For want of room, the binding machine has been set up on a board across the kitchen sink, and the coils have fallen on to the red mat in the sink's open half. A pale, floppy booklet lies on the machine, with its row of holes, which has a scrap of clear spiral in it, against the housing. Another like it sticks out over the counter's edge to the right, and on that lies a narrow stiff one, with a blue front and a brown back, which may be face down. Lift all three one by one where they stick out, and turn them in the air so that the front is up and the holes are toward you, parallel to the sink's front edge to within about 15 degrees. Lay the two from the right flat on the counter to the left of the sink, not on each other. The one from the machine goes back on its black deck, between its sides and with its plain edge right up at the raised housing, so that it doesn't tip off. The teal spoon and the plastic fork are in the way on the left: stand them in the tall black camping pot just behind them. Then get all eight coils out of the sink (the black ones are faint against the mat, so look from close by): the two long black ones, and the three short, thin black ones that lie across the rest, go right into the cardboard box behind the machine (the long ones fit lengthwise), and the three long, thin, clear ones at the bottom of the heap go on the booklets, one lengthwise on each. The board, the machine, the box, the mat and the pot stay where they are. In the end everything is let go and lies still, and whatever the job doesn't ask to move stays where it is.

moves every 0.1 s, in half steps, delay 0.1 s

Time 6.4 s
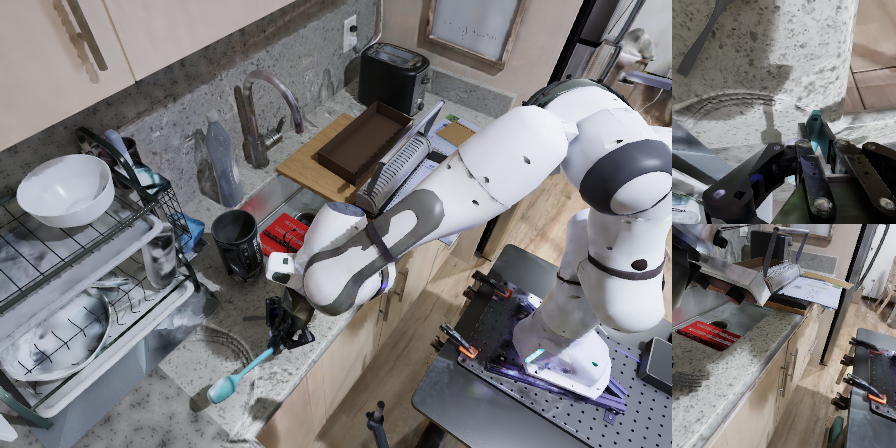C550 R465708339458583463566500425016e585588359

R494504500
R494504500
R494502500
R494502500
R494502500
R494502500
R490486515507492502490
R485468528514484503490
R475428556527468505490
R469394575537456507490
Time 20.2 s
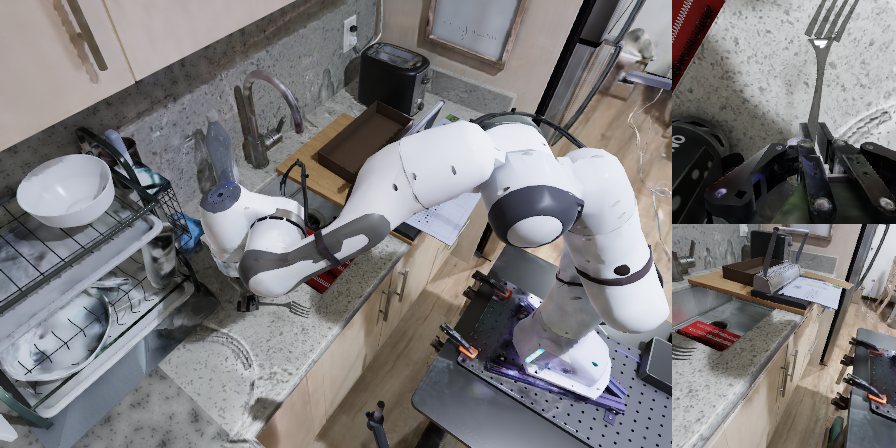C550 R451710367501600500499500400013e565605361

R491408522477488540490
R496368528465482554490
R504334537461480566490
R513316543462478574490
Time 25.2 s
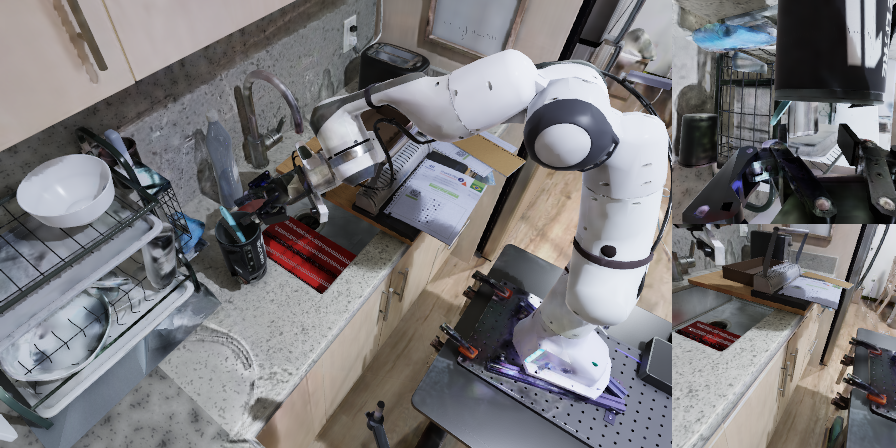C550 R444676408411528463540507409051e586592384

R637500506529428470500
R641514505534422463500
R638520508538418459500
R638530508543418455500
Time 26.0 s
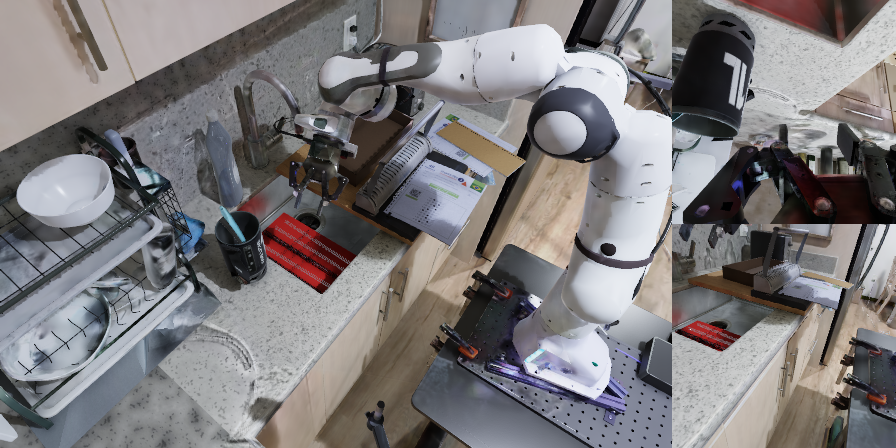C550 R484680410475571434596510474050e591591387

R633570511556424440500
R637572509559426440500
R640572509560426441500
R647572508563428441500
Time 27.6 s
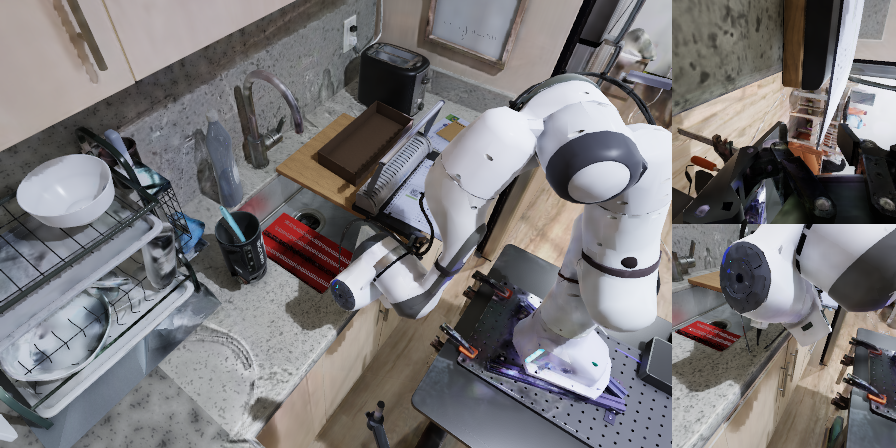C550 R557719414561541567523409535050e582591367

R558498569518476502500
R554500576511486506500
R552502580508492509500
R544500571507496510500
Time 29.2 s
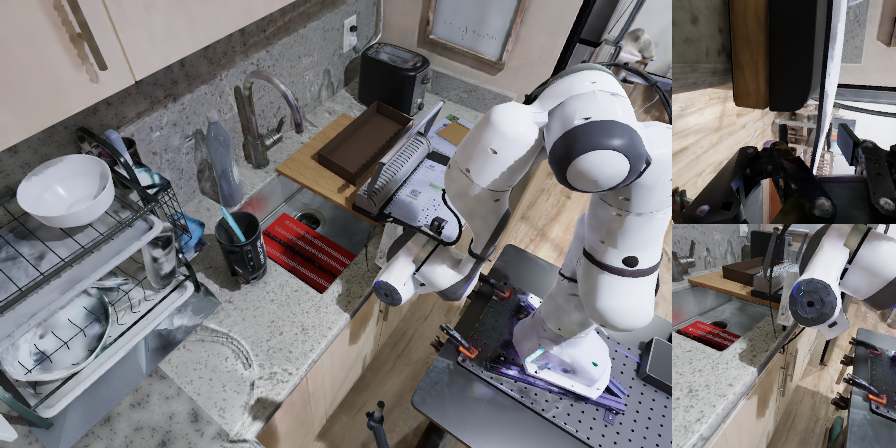C550 R571720431552535578519406529050e586589370

hold
R499504499
hold
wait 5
R500496500500500500460
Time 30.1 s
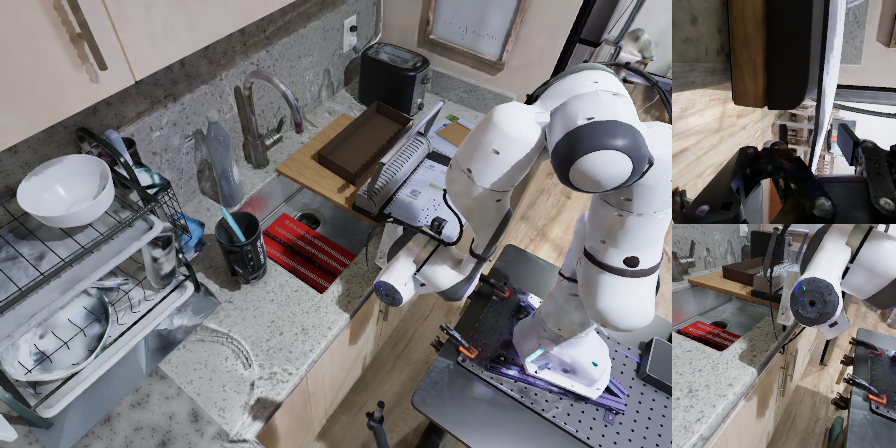C550 R571720431552535578519406529050e587589370

R499490501500500500460
R499482501500500500460
R499476501500500500463
R499470501500500500473
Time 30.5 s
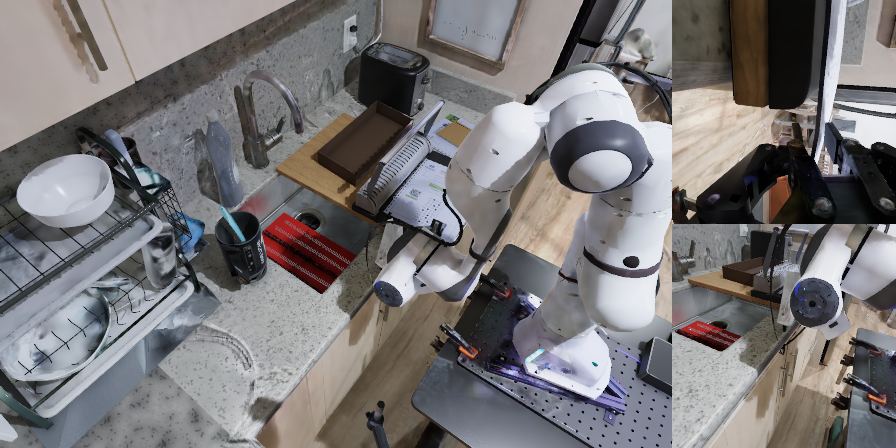C550 R571720431552534578519406529022e587588370

R499464501500500500483
R497466497497500500493
R497468494
R496460493
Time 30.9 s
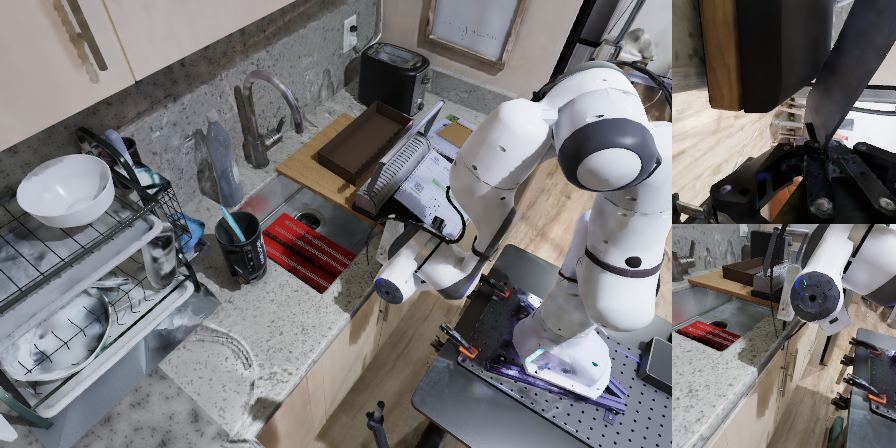C550 R571717432552533579520406527003e589587369

R495452494
R495426494
R495402494
R500384492
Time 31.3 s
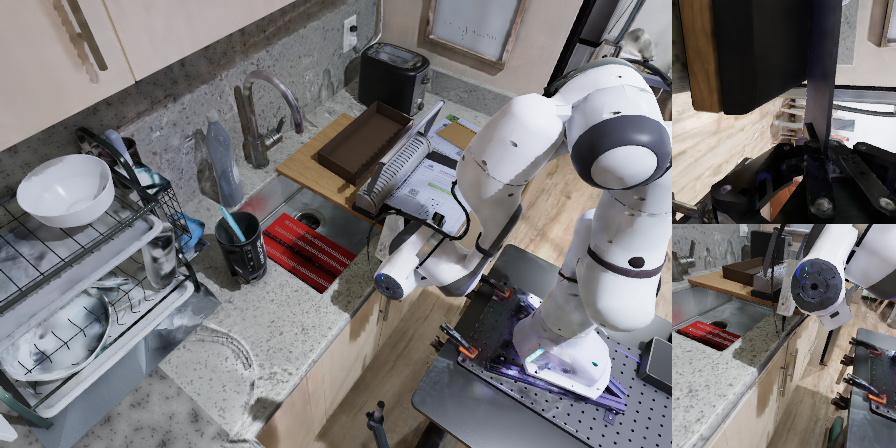C550 R570713432551534579520406528003e593585368

R505376490
R509390489
R510408488
R512436486
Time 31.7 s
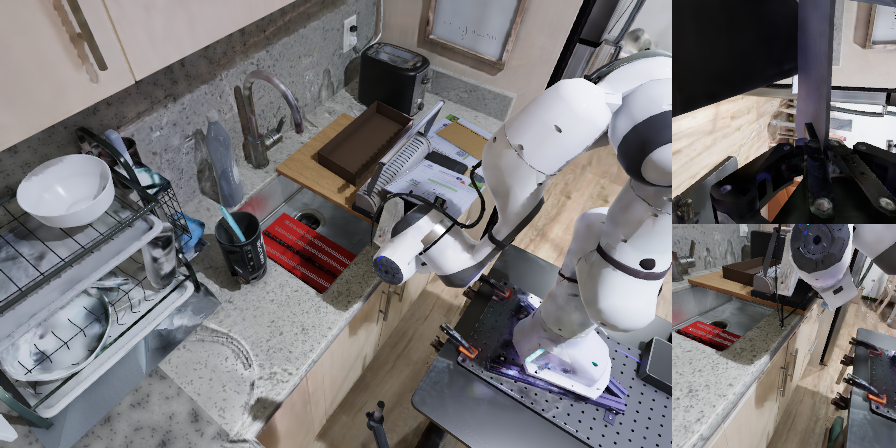C550 R569700433551535579521406528003e604581365

R512458486
R512472486
R512476486499500493498
R510478488499502493498
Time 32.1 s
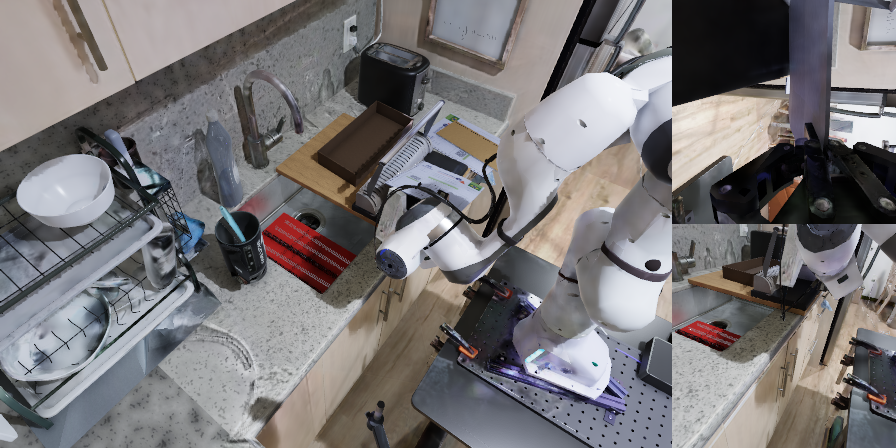C550 R569696433550535579521406528003e610580363

R510478488499502493498
R509480489
R507486493
R506492497
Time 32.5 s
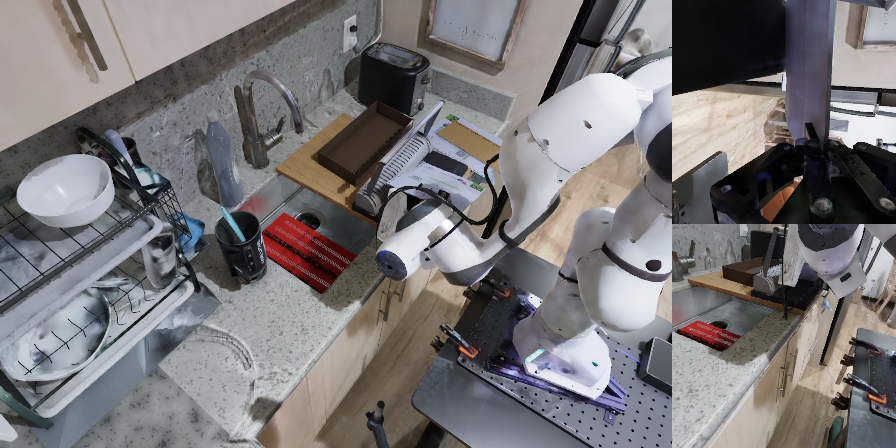C550 R570694432552534579519406528003e610579363

R504498499
hold
hold
hold
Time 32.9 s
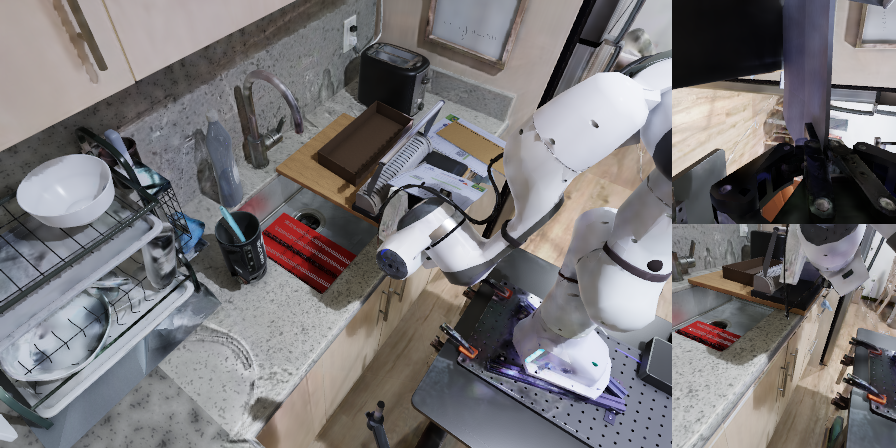C550 R570693431552534578518406529003e612579362

hold
hold
hold
hold
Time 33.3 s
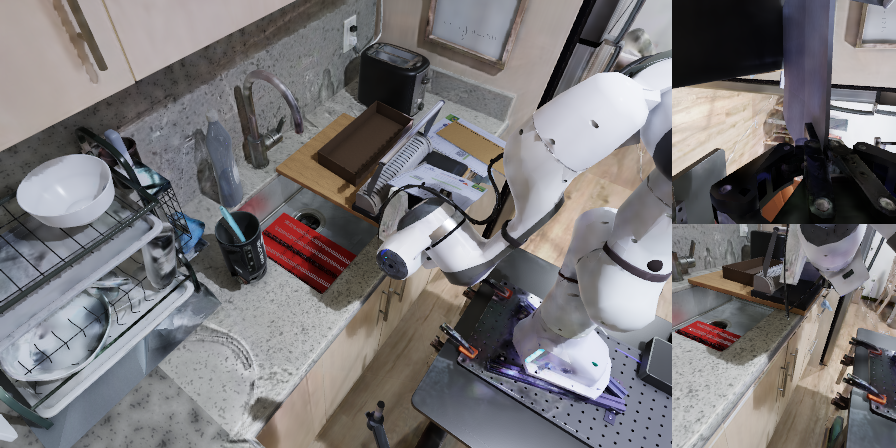C550 R570693431552534578518406529003e612579362

hold
hold
hold
hold
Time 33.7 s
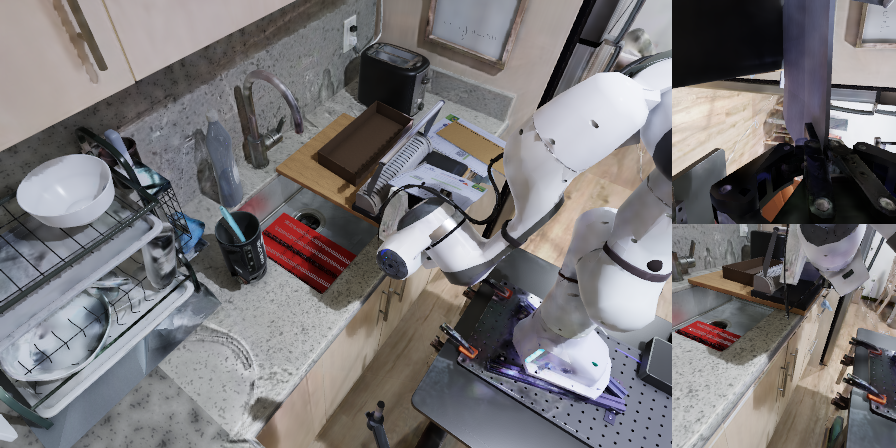C550 R570693431552534578518406529003e612579362

hold
hold
hold
hold
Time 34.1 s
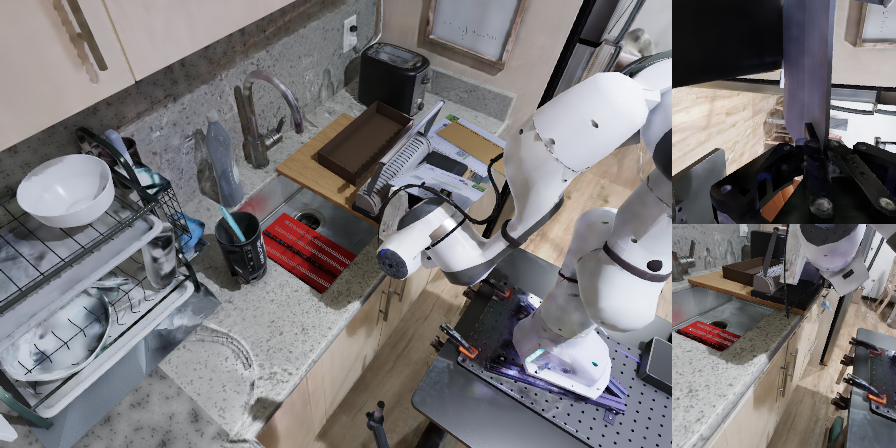C550 R571693431552534578518406529003e612579362

hold
hold
hold
hold
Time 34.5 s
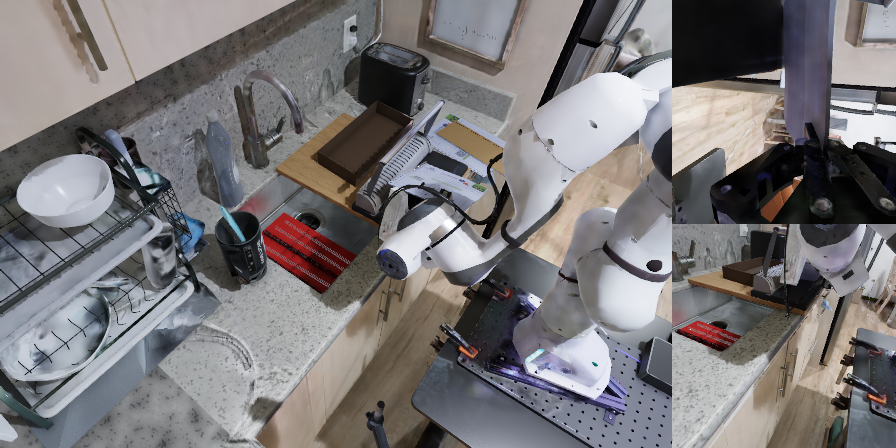C550 R571693431552534578518406529003e612579362

hold
hold
hold
R504484499506512503498
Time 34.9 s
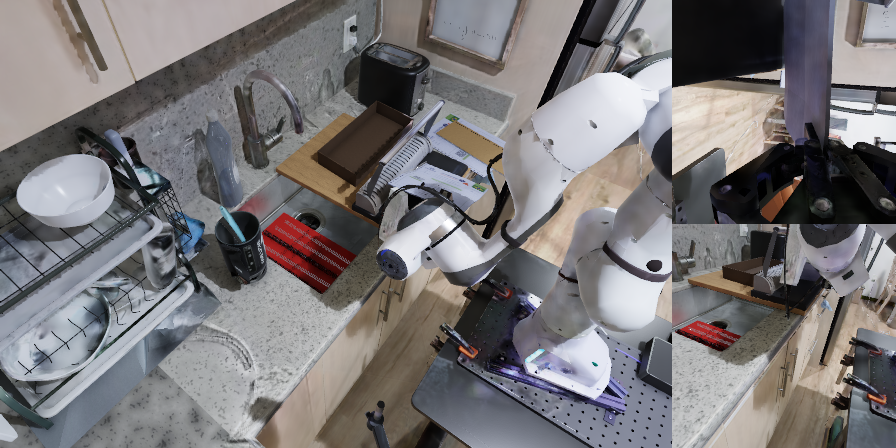C550 R571693431552534578518406529003e611579362

R511468498511526506498
R526438495519550509498
R533418491525568509498
R536410491528582512498
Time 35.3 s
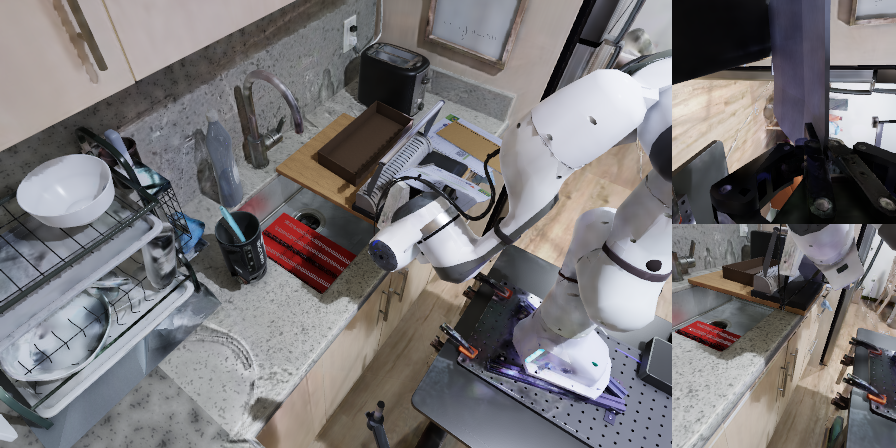C550 R574687430562532571525405520003e611579363

R533412494528590512498
R530420500525594515498
R528426504523596516498
R524436508521596516498
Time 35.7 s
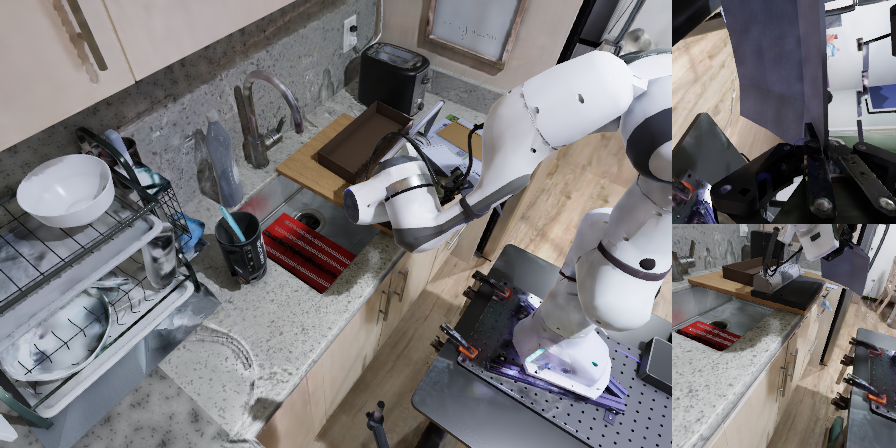C550 R580674428586530542536407495003e607580366

R518442511516598518498
R509452513511598517498
R504458516506598519498
R495468521502598520498
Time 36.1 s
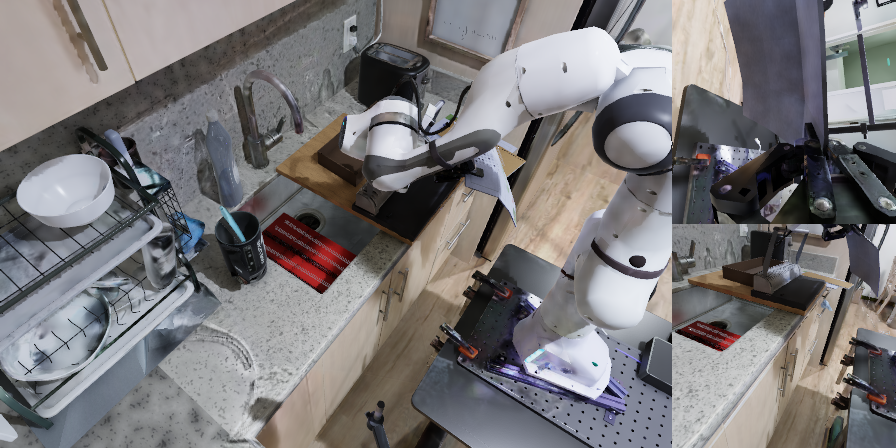C550 R584667429592539498537411472003e603582373

R488472525498596518498
R481478529495596518498
R475480534491596517498
R470484539490596515498
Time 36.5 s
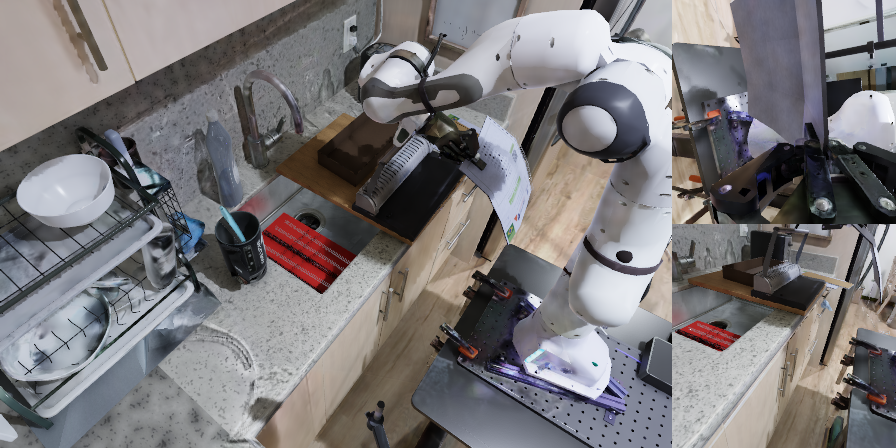C550 R584664431574549454530415457003e601586382

R469484543488594514498
R464484547487594512498
R464484550487594509498
R463484554486594508498
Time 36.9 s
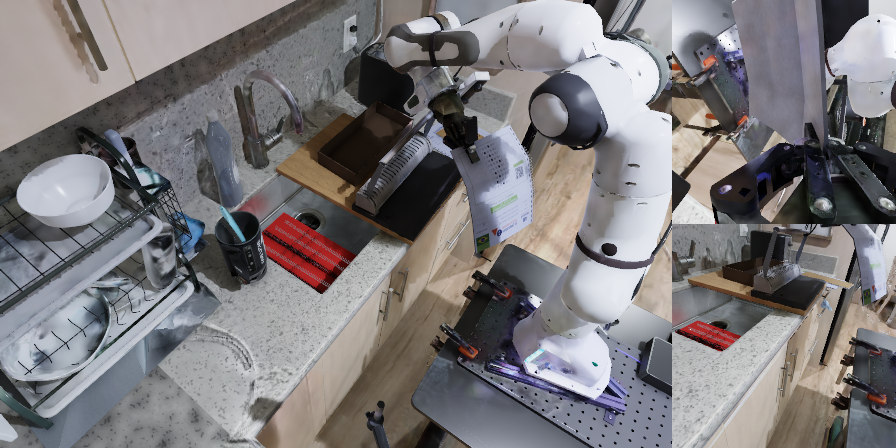C550 R580664436537551422516414452003e600590394

R465484557486594505498
R467486561487594504498
R468488565487594501498
R468494571490594498498
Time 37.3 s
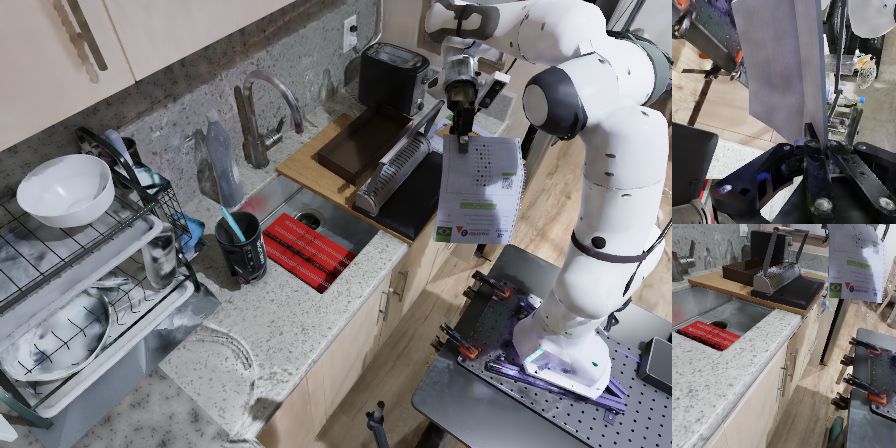C550 R574663444491545411498411455003e604594402

R466504575493594495498
R476528566496574496498
R485546555497554494498
R494564544500532492498
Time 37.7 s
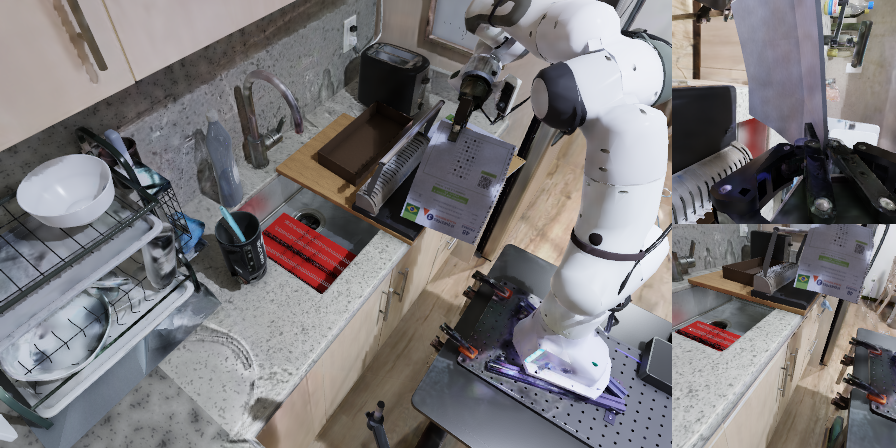C550 R570666457454543422481410462003e609594405

R498580542503518492498
R502588550503510492498
R506594557505506493498
R510598567507502493498
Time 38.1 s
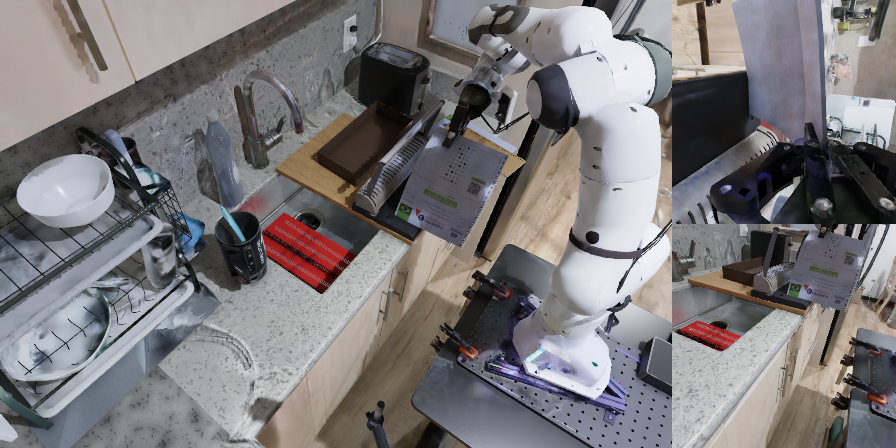C550 R570676463448544427474410464003e608597408

R506604577510500493498
R503602579512498492498
R501596578512496492498
R500586571512496495498
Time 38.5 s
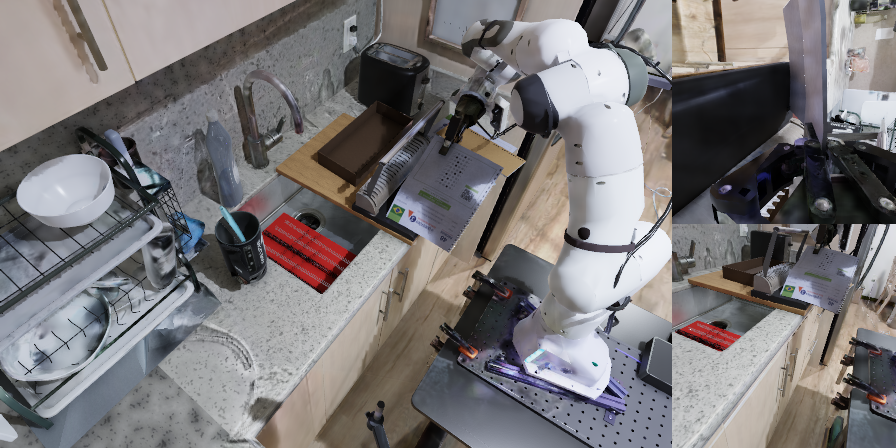C550 R572690472448548429470412462003e606605416

R500576565512498495498
R499570561510498496498
R499566558512498495498
R499556552510498496498
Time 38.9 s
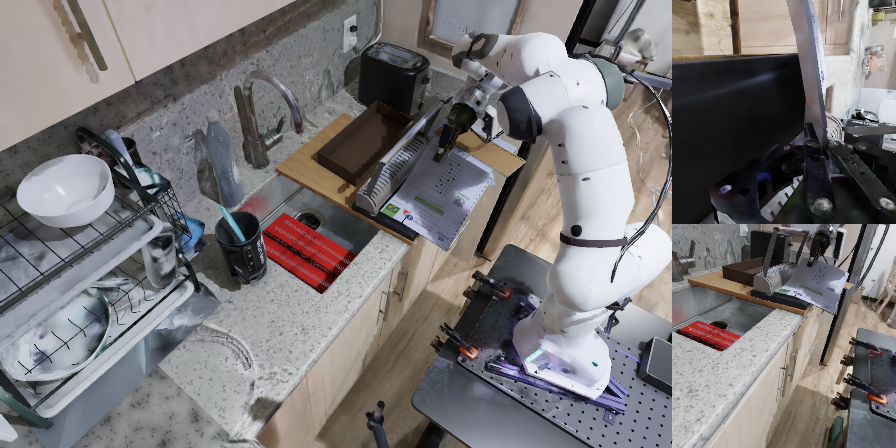C550 R571703480450552431468414459003e604614423

R498548548510498496498
R499530537509498497498
R500516530507498499498
R501506524507500499498
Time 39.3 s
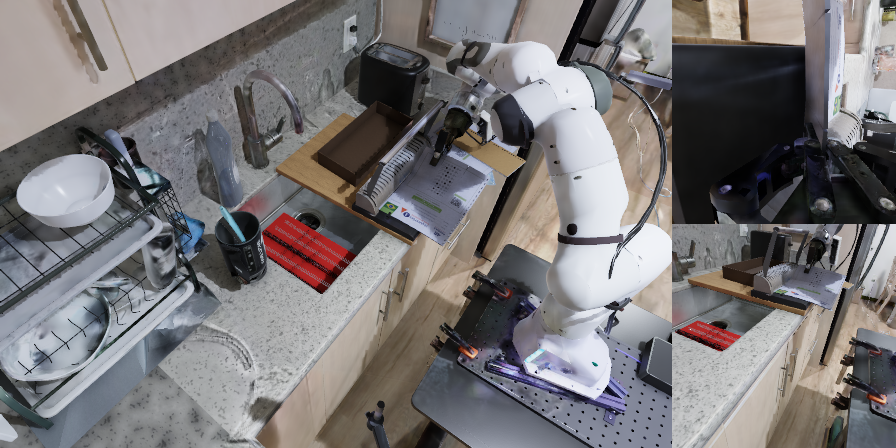C550 R571710483451554431467416457003e604620426

R501500521507500499498
R504498519507502499498
R502498517507502499498
R504500516506502500498
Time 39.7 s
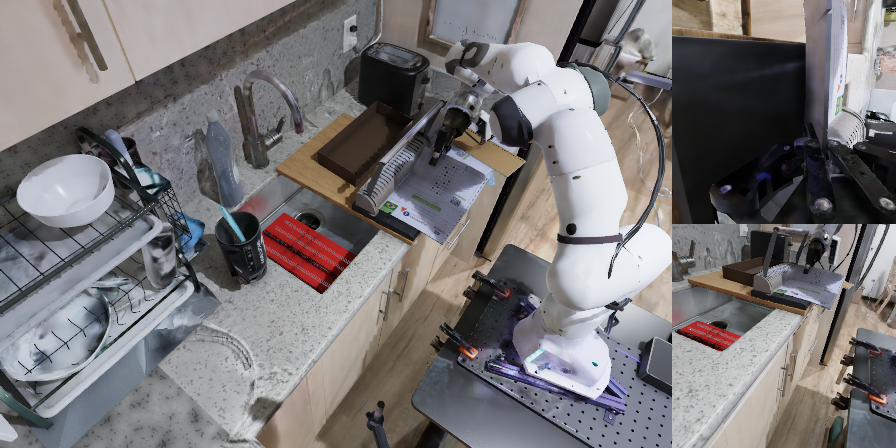C550 R571710484452554431468416457003e604621427

R504500513
R503500509
R501500507
hold
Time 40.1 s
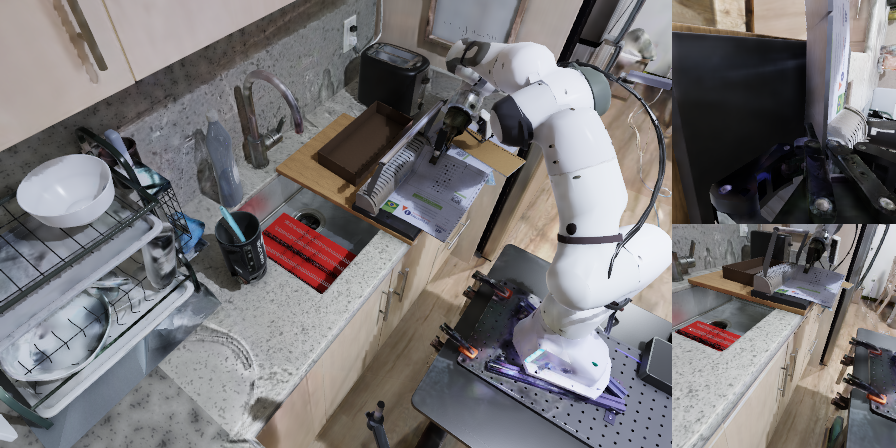C550 R571710486451555432467417455003e604621427

hold
hold
hold
hold
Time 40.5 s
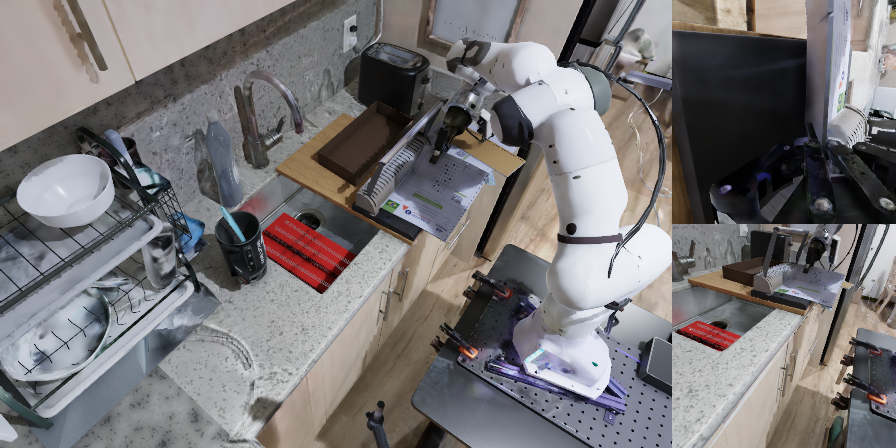C550 R571710486451556433467417455003e604621427

hold
hold
hold
R499504499500500500524
R499506499500500500524
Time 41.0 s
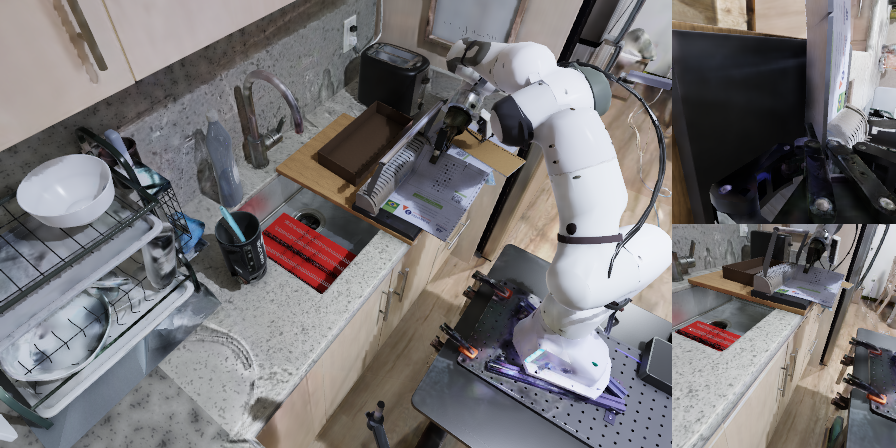C550 R571710486451556433467417455004e604621427

R500510497500498500522
R503510489499498499512
R517510503
R529508519
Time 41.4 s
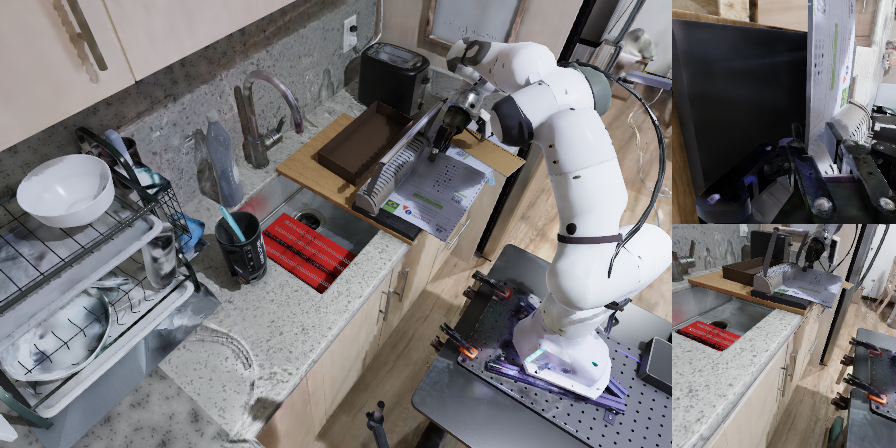C550 R571711488450557435467418454027e604621427

R544506538496496498500
R553504551493496498500
R564494539492494500500
R570484525489494500500
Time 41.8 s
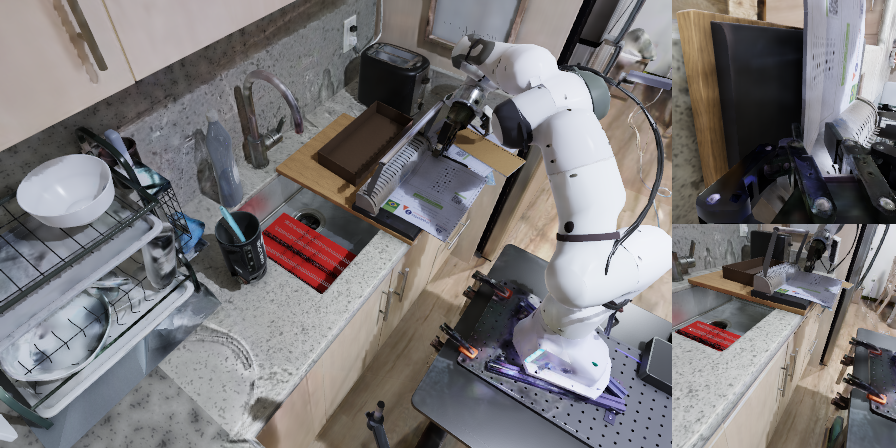C550 R576711495450559437467419452027e608625430

R574468491482504498518
R576454467476512495518
R569450442456536491516
R559446423440558488506
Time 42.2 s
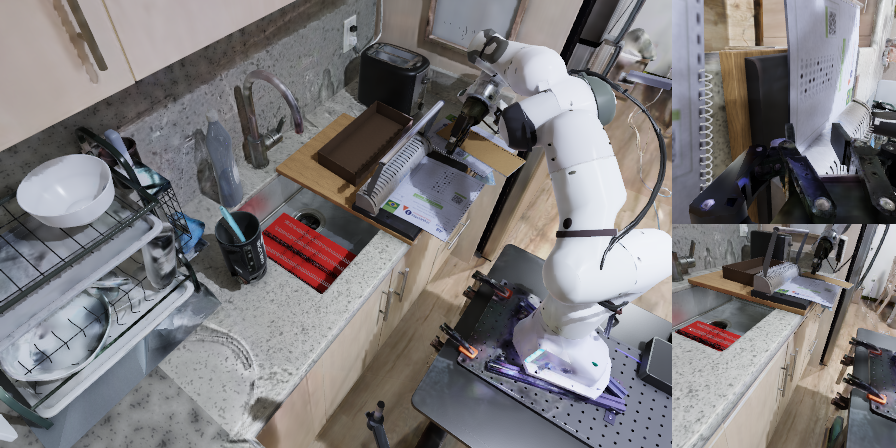C550 R587709498447556436465417457042e614629433

R550448410424574489500
R546450403417580493500
R546454400411580498500
R543458400409580502500
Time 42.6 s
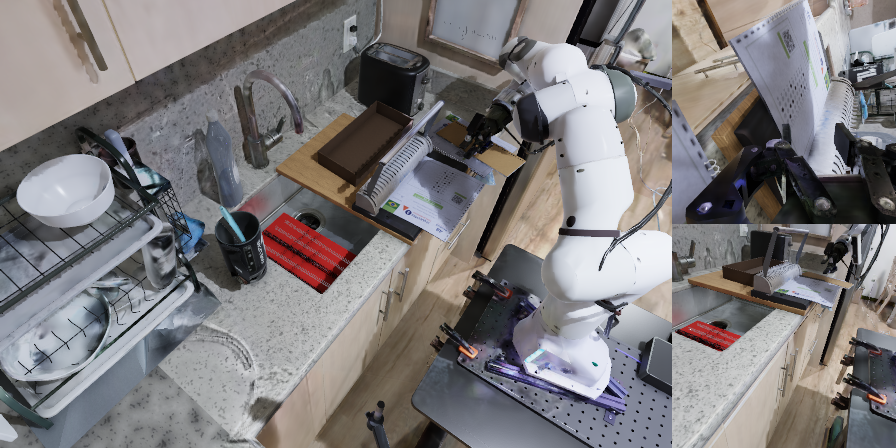C550 R596705491428541443452412498045e620623431

R545462404405578506500
R544466407403576511500
R546470414402572515500
R548474420400568519500
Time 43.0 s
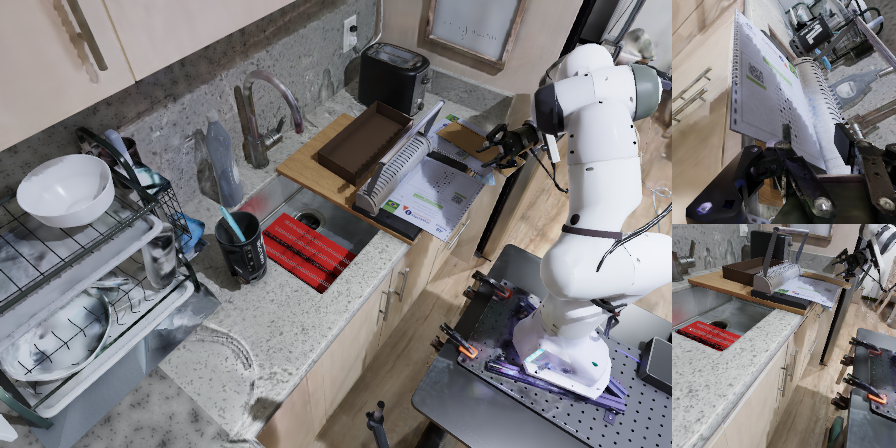C550 R606704483409520464463423552045e626617428

R549480427400566525500
R551484434400562530500
R552488444398560534500
R553494451398556540500
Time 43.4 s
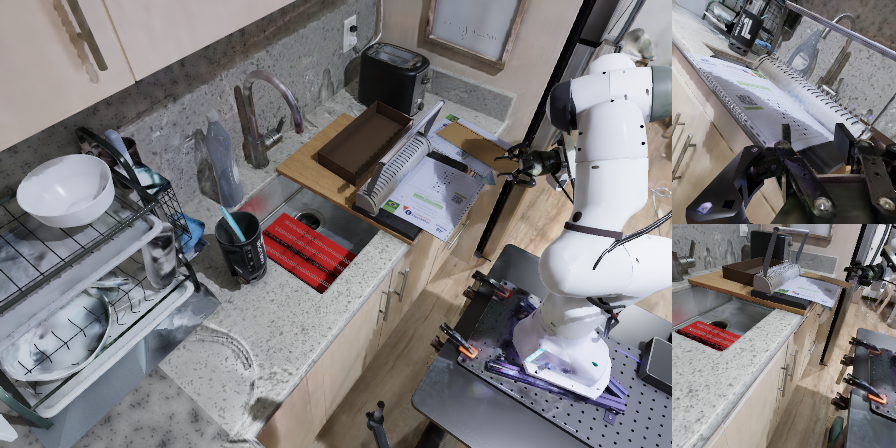C550 R617706476400501495495454589045e634616427

R554500461398552546500
R555508468398548549500
R556518478399544553500
R553522486399540556500
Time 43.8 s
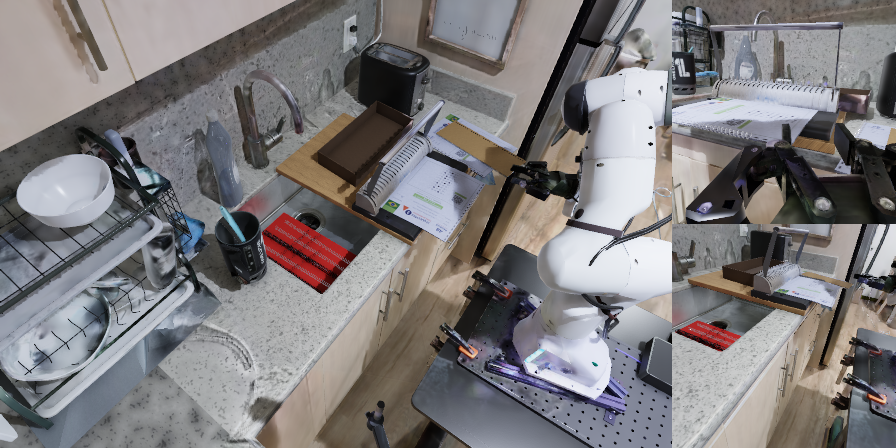C550 R629709474404490528528501596045e641617426

R548526496400536560500
R544528506401534564500
R535534520401530567500
R529540531401526567500
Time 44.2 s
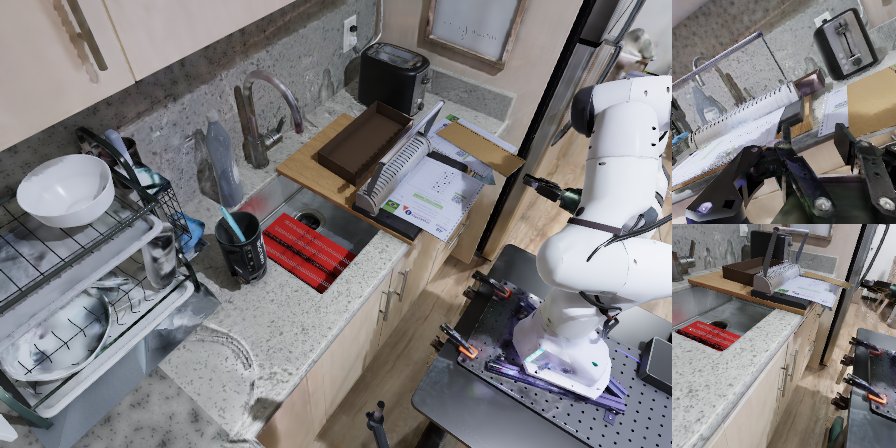C550 R640715476417487554541552575045e646620426

R518544543401522570500
R512544551403518571500
R499540561408514572500
R490536566414510569500
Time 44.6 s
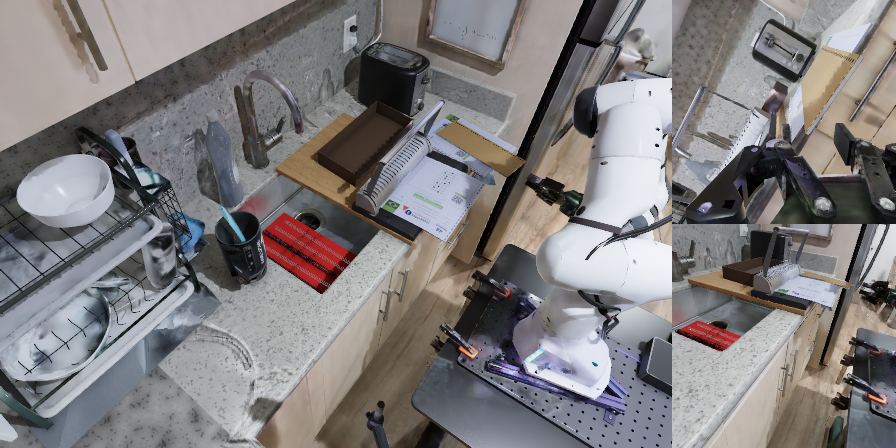C550 R648724485429494570527590535045e647621427

R469520567436504554500
R451506568458500539500
R434494561475498526500
R423490555484496518500
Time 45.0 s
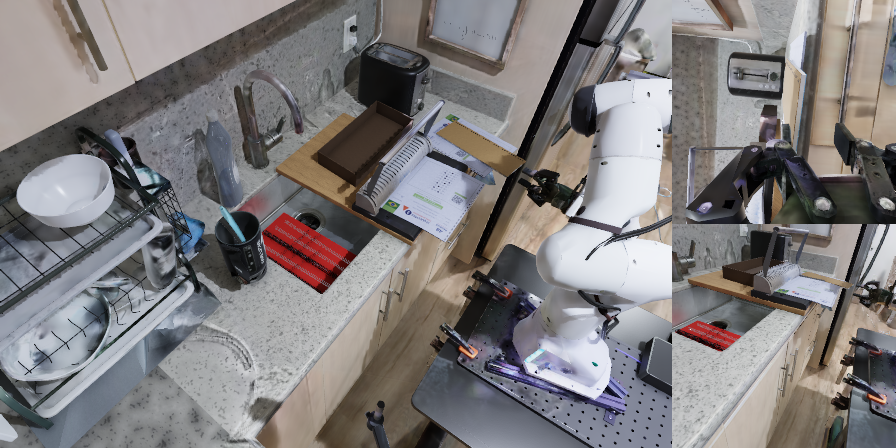C550 R647729496434500575506600506045e646621427

R425490543490494512500
R432490533493494510500
R448490515491496508500
R463490501493496507500
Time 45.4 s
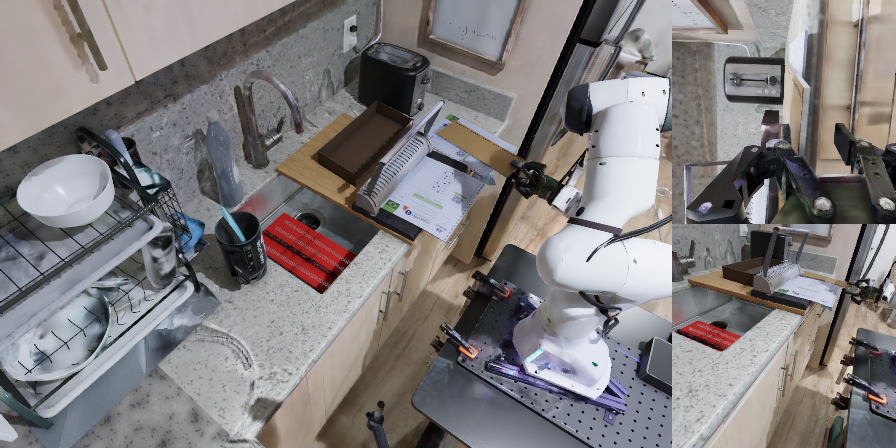C550 R640729504434500575503600503045e643621428

R471490492493496507500
R474488489494496508500
R474488489494496508500
R474488489494496508500
